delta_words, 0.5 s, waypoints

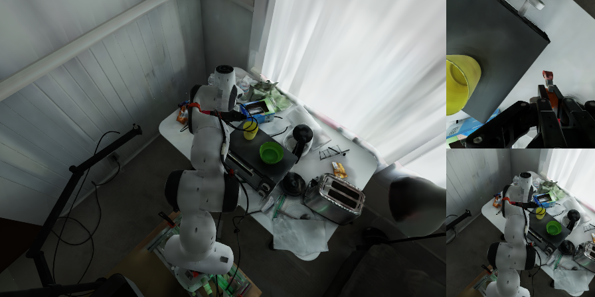R 12 976 640, 2 100 -7, -100 3 10, 10. Camera 1268, 0 89 45, 100 0 0

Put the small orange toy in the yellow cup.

R right 110 up 47 near 16 tipaway 3 cw 13 tipleft 1 close 10
